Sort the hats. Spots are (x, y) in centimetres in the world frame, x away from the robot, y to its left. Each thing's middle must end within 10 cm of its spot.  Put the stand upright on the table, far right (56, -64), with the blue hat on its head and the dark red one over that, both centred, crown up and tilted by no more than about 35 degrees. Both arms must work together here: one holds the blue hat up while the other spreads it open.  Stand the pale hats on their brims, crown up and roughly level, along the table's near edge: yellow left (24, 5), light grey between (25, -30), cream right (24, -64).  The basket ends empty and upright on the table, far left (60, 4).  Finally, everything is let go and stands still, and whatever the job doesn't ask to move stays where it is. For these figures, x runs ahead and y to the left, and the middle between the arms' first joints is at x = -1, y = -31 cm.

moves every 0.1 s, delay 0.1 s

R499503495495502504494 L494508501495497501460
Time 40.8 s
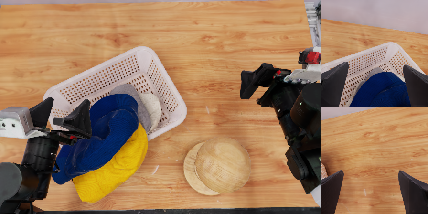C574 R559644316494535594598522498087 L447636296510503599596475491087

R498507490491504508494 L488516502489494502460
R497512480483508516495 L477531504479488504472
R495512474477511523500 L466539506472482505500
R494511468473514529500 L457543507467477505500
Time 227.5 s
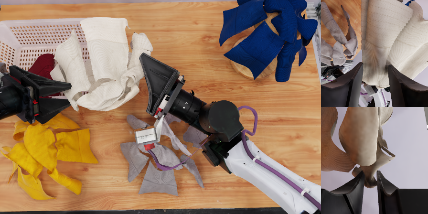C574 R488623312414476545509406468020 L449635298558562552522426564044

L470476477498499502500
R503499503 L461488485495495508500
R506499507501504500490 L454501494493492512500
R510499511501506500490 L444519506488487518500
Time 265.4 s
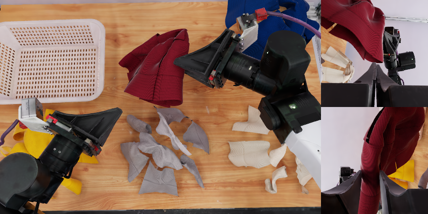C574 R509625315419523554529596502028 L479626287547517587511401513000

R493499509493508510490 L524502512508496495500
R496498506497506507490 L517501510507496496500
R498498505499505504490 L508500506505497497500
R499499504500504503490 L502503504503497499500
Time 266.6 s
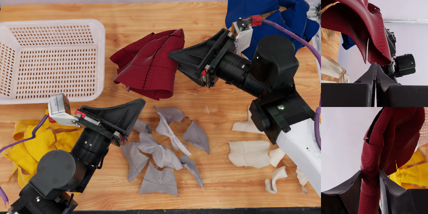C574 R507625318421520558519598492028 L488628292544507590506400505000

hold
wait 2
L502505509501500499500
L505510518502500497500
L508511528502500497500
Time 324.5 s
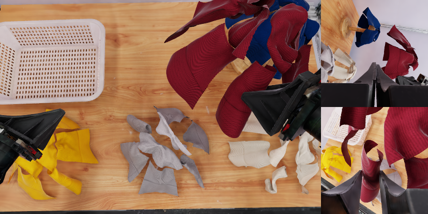C574 R535597287447537576584535542027 L452619284543525587512403522000

R501510507499500495490
R500510507499500496490
R500510507499500496490
R499509507499501497490
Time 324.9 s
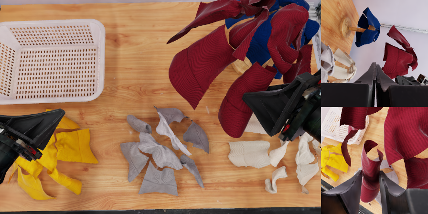C574 R536597287447538576585533542027 L452619284543525587512403522000

R499509507498501497490
R498509506
R499508505
R500504502
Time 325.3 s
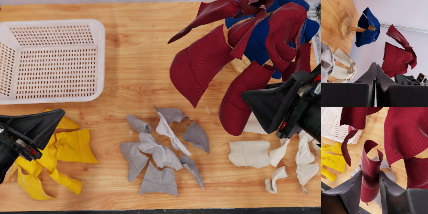C574 R536599289449540576586531541027 L452619284543525587512403522000

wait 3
R506500508500502501490
R511499518500504501490
R522498535500508501490 L510503505
R529495550501511500490 L520506509500502500500
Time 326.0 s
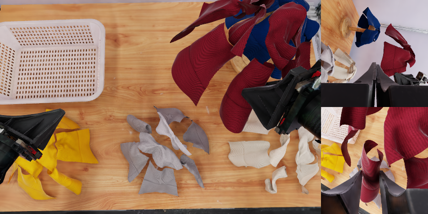C574 R537601291452542577587531538027 L452619284543525587512403522000

R533489559503512501490 L539512518499503500500
R534483561505512501490 L551518527499503499500
R535479561506512502490 L560524537498501499500
R536477562507512502490 L562524541500499499500
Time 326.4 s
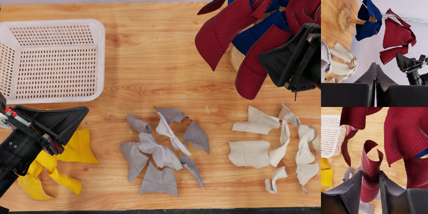C574 R548603310465546581592530523027 L465623287551526582515403521000

R534478558507511501490 L563518542502498498500
R532480554506511501490 L564511542504499497500
R528482545506510501490 L564501542506499495500
R526484537505510501490 L566492543508500494500
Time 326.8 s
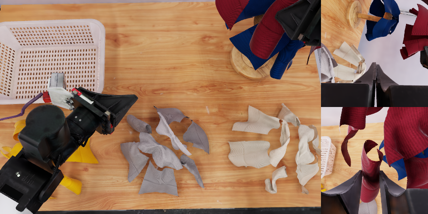C574 R557601329474544586594530514027 L486638299554535577521406528000

R522488525503508501490 L565487542509500493500
R518489518502507502490 L564487540508501493500
R512491509502505502490 L561488539506501494500
R508493503501504502490 L560489538505501495500
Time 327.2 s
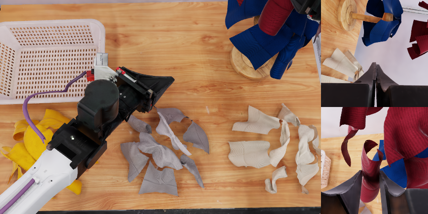C574 R561599338479542589595529509027 L506643311557532576521405525000

R506493499501503502490 L557490536504502495500
R506493499501503502490 L555492535503502496500
R505492500502503502490 L553494533502502496500
R505492500502503502490 L553496532501502497500
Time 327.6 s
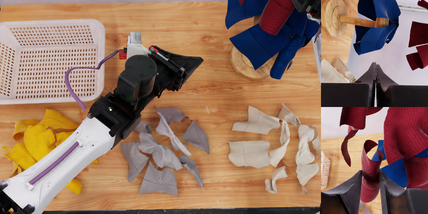C574 R562599339480542588595529508027 L523643324560529575520404521000

R505492500502502502490 L552500529500503498500
R504493500 L551504527499503500500
R502495500 L545507523498503500500
L540509518497503501500
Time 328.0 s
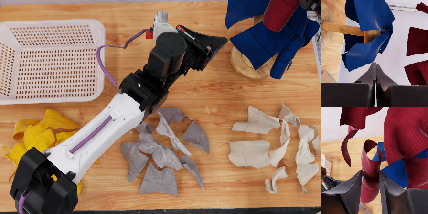C574 R564597339482541590595530506027 L538643337563524574517403517000

R498501501 L531509511497503502500
L526507507497502502500
L517505500497502501500
L512503496497502501500
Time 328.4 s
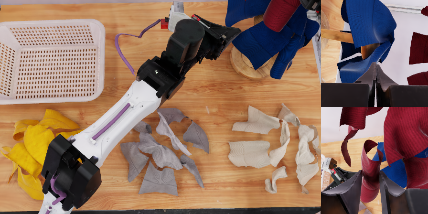C574 R564597339482540590595531505027 L546645343564525573518403518000

L508503493497502501500
L507501494
L507499495
L508499495
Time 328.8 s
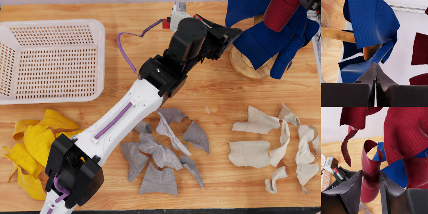C574 R564597339482540590595531505027 L546646343564527572520404519000

L507498495
L506501496
L503503498
L500502501
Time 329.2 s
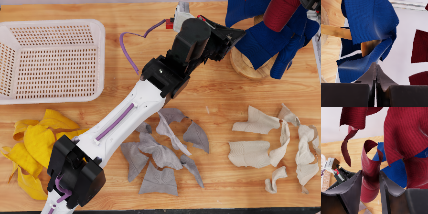C574 R564597339482540590595531505027 L549645342565527571519404519000

L498500502
L498498502
L498497502
L498497502
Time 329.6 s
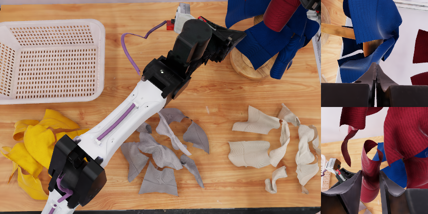C574 R564597339482540590595531505027 L549646341565528571520404520000

L498498502
L499498501
L500498500
L500498500
L500498500
L499498500
L500498500
L500498500
L500498500
L500498500
L499498501
L500505496
L501512492500499501500
L501520491
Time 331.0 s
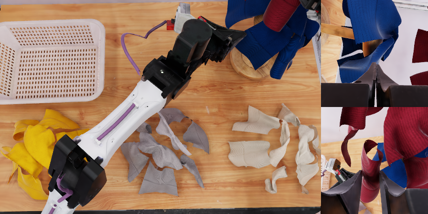C574 R564597339482540590595531505027 L549647341565528571519404520000

L500523490498500502500
L501516492499500501500
L500511495500500501500
L500514497499499501500
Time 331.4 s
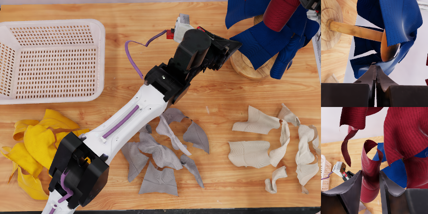C574 R564597339482540590595531505027 L549656340564532569522405523000

L499521497
L499528497497499503500
L499534497496499504500
L500536498496499504500
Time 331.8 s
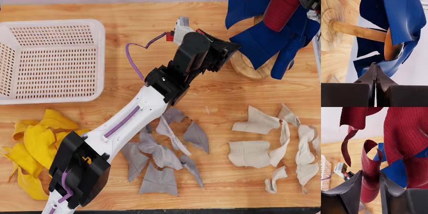C574 R564597339482540590595531505027 L549658340564532569522405523000

L500542499496499505500
L500547498495499505500
L499548498495499506500
L499539498495499505500
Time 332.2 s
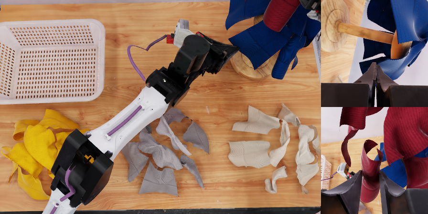C574 R564597339482540590595531505027 L549663340564534569523406524000

L499528498497499504500
L499521498498499503500
L499518498498499503500
L499518498498499503500
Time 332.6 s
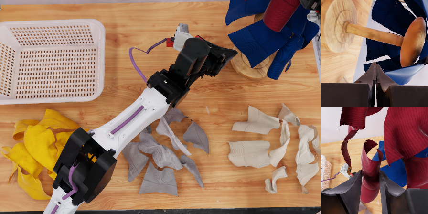C574 R564597339482540590595531505027 L549667340563536568525407526000

L499519498498499503500
L499518498498499503500
L499517497498500502500
L500511498
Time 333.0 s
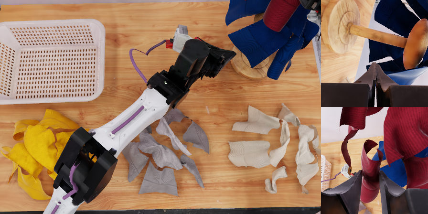C574 R564597339482540590595531505027 L548670340562538569526407527000

L501503498
L501496500
L501494500
L501495500
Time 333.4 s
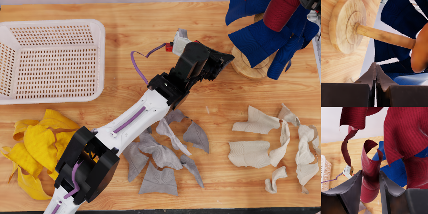C574 R564597339482540590595531505027 L548673339562539568527408528000

L501495500
L500496500
L501496500
L500496500
L500496500
L500496500
L500496500
L500496500
L500497500
L500496500
L500496500
L500497500
L492492492
L484488484
L471481472
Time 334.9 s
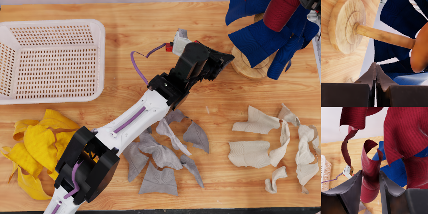C574 R564597339482540590595531505027 L548674338562540568528408529000

L464464465502500498500
R503511499 L459448463506499495500
R506522499 L457443463508499493500
R509533497 L453450463509498492500
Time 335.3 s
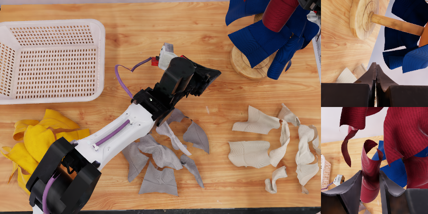C574 R564602340482543588595531504027 L537671326561544566530410532000

R511523494506500500490 L450460464508498493500
R508507494512499499490 L450469465507498494500
R505498496515498499490 L450470468507498494500
R501494499515497499490 L454471475507497494500
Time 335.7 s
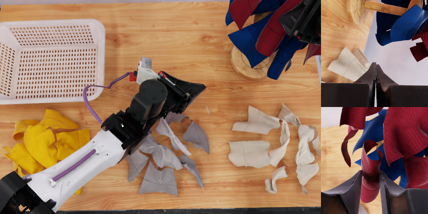C574 R568622339484551584595531499027 L523661311562537569526407527000

R499497500513497499490 L458474479506497495500
R499499501511497499490 L468481485505498496500
R498500500510497499490 L475489488503498497500
R498496499510498499490 L484497495
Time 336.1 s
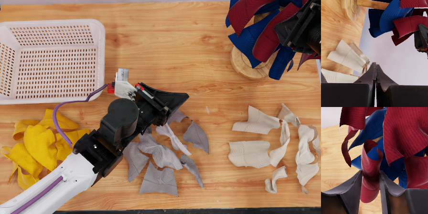C574 R568631339484548586595531501027 L512653303563530572520405522000

R497494498509498500490 L489502498
R497493497508498500490 L492502502
R497495497507498500490 L493502502
R497499498506498500490 L493502502
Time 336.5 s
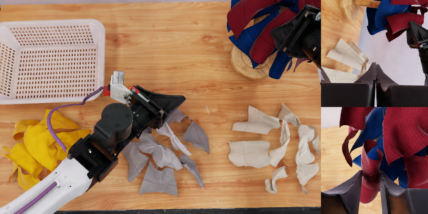C574 R568634339483544588595531502027 L511652302563529572519404521000

R497502498504498500490 L493502502
R497501498503498500490 L493501502
R498500497 L496499501
R498499496 L498498500
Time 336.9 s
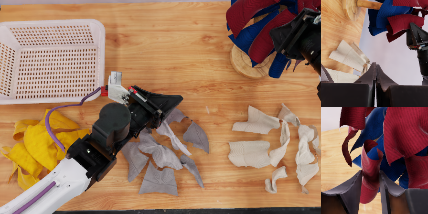C574 R568635339483541590595531504027 L509653302562530573520404522000

R498499496 L500498499
R498499495
R498499495
R498499496
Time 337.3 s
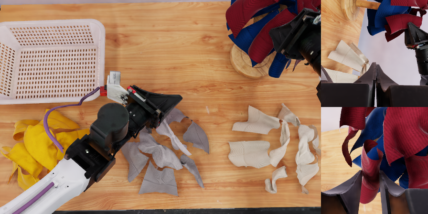C574 R568635339482540590595531505027 L509652302562529573519404521000

R499499496
R499500496
R499499496
R499499497
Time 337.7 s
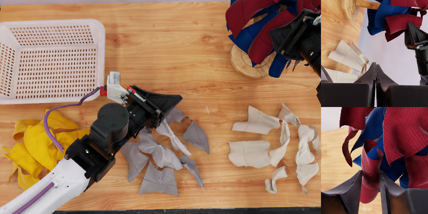C574 R568635339482540590595531505027 L509652302562529573519404521000

R499499498
hold
hold
hold
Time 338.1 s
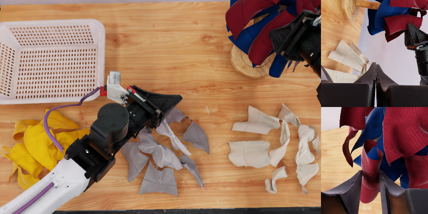C574 R567635338482540590595531506027 L509652302562529573519404521000

hold
hold
hold
R499503501 L494499498501494500500
R498507501 L488498496501488500500
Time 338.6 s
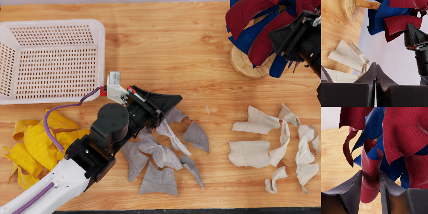C574 R567635338481541589595531506027 L509653302562529573519404522000

R497512501 L481495493502480499500
R498515501 L477489493503474498500
R497517503 L475489494503471498500
R496520503 L473490499503470498500
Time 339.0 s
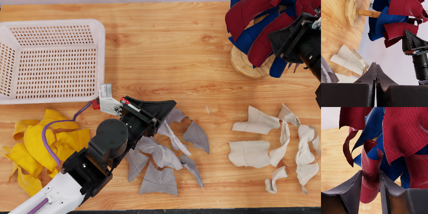C574 R567636338481539590595531506027 L505652298551528582516404523000

R496519504 L475496503502473499500
R497518504 L477500504500477500500
R497517504497501500490 L483504504499484501500
R497517504497502500490 L488504503499490502500
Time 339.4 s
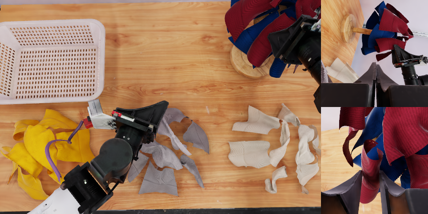C574 R567636337481538591595530507027 L500649297533524592509403522000

R497517504497501500490 L492506501499494502500
R497517504497501500490 L495507499498496503500
R496517503497501501490 L497508499498497503500
R498516503496501501490 L498506499498498502500
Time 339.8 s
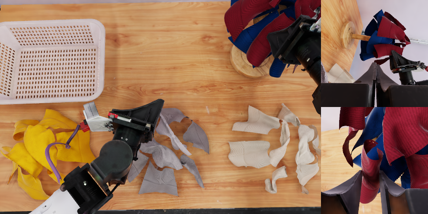C574 R567637338482537591595530507027 L498648298527523593507403522000

R499515502496501501490 L500505499
R500513501496500500490 L500504499
R500512500496500500490 L500502499
R501511499496500500490
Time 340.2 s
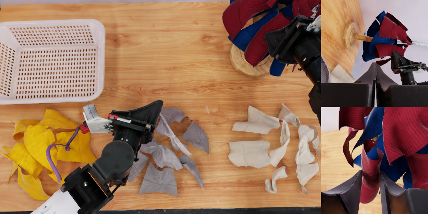C574 R566638339482537591595531507027 L497650297526525593508403524000

R501511499496500500490
R501511498496500500490
R501510498496500500490
R501510498496500500490
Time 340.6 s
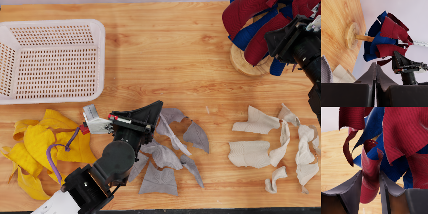C574 R566638339482537591595531507027 L497650297525526593509403524000

R501510498496500500490
R501498497496500500490 L501499500501500500524
R501485498496500500490 L501499500501500500524
R501470498496500500490 L501499500501500500520
R501456497
R500440496
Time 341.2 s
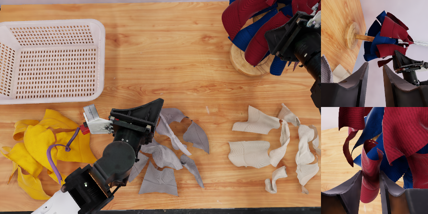C574 R566637339482542589595531505027 L497650297526526593509403524023

R499426495503500500490
R497414495506500500490
R496409495507500500490
R495414495507500500490 L507501509500503499500
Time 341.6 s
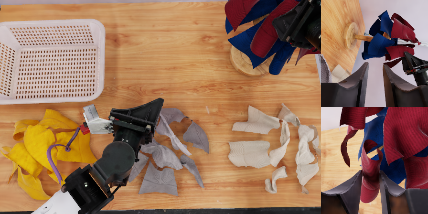C574 R566623340482546587595531503027 L497649297526525593508403523023

R496422493507500500490 L515502517500506498500
R498439491505501500490 L527503530499510496500
R499450489505501500490 L536500541500514495500
R501461490505501500490 L542493546501516492500
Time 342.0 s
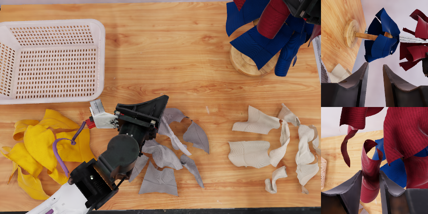C574 R564607341481545587595531505027 L501652302530526592508403525023

R501467490506501500490 L544490544502518491500
R502467491508501500490 L546489542502520490500
R502465493510501500490 L546490542502520490500
R502461495512501500490 L544491541502520491500
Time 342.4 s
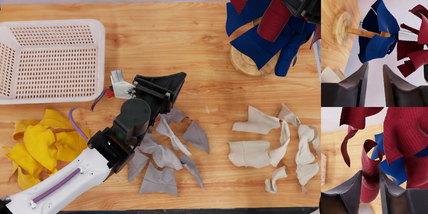C574 R564608340481550584595531503027 L513653317543524587504403524023

R502459496513501500490 L542492540502520491500
R502462497513501500490 L537492534501518492500
R501470497510501500490 L532492530501516492500
R501477497508501500490 L523494522500513494500
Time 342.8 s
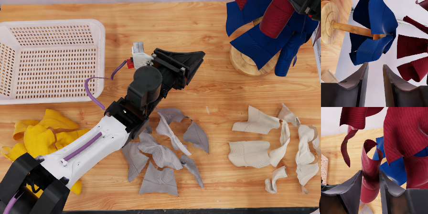C574 R564603340481547587595531504027 L525652330557518580501402522023

R501480496507501500490 L517496518499511495500
R501484496505500500490 L509499511498508497500
R500490498503500500490 L503500508497505497500
L500502505497503498500
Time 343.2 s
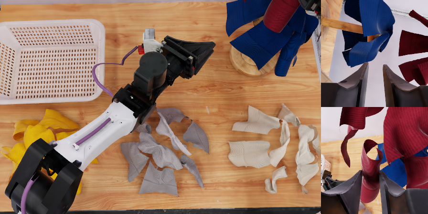C574 R564597339482540590595530505027 L531651335565514575499402520023

R500506502 L498502506497502499500
R500508502 L498502506497502499500
R500508503 L498502507497502499500
R500507502 L498501506
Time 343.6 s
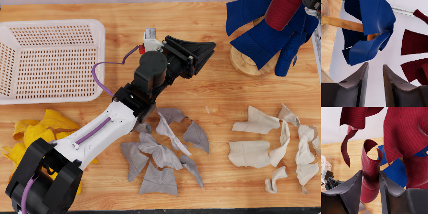C574 R564596338482539590595530506027 L531651335566515573499402521023

R500507502 L498502504
R500507502
R500507502
R500507502
